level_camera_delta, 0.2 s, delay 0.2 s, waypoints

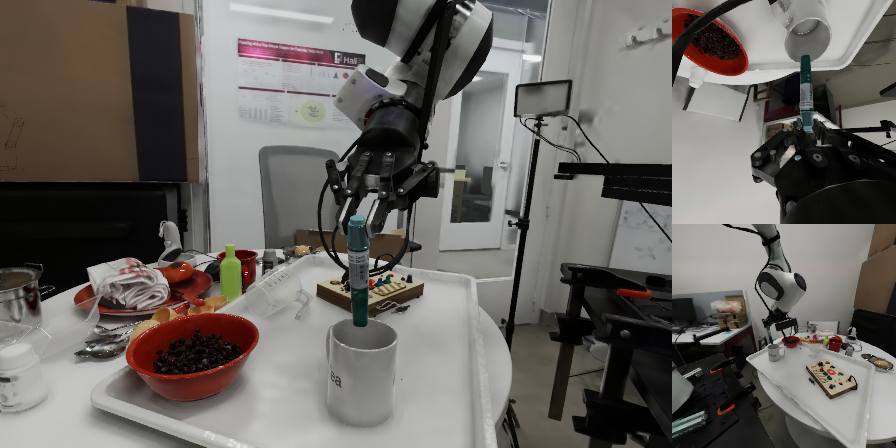R 25 66 351, -30 63 -72, 92 0 -39, 21. Camera 307, 1 19 98, 100 -3 0

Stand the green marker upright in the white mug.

R506580516501500499479
